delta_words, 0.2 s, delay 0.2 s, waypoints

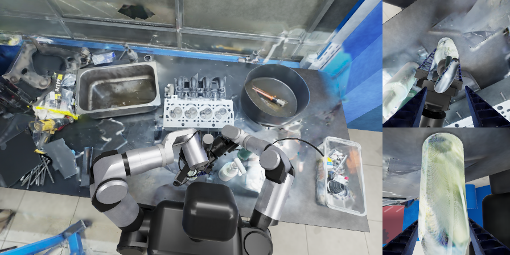R 19 1040 201, -67 57 -47, 58 0 -82, 70. L 21 888 201, 0 100 0, -83 0 55, 62. Camera 1165, 1 92 39, 100 -1 0

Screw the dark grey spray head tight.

R left 1 tipaway 0 close 41 L down 30 near 1 tipaway 0 close 4
